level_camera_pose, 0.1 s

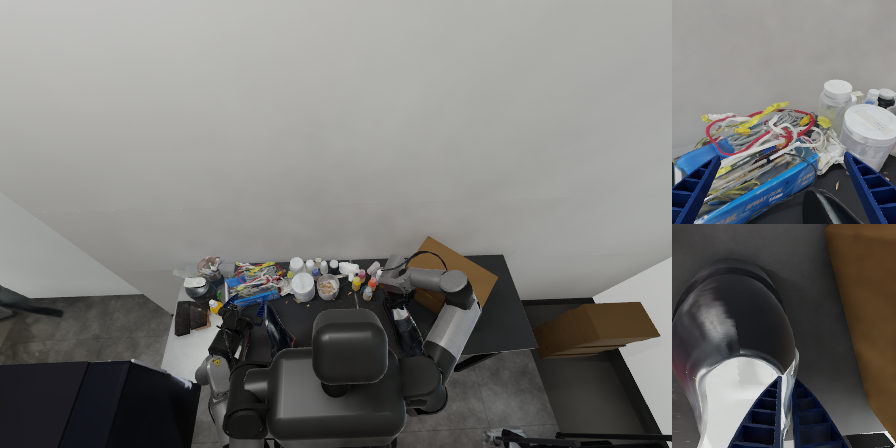R 304 1295 431, 32 94 -9, 86 -25 45, 7. L -318 1157 412, 24 26 93, 97 0 -25, 102. Camera 1352, 1 84 55, 100 -1 0
R576824358532594491586475545007 L420789353524526593597500475102

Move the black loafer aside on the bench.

R576824358532594491586475545000
